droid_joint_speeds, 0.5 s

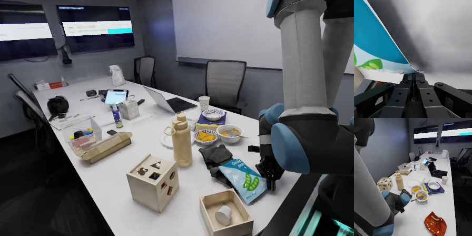R joints -232 -56 144 -135 -88 -28, 213 -41 30, -38 55 -74, -50 -80 -34, 1. Camera 28 535 589, 71 -56 -42, -65 -76 -9

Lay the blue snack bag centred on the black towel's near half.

[0.05, 0.00, -0.03, 0.03, 0.03, 0.04, 1.00]
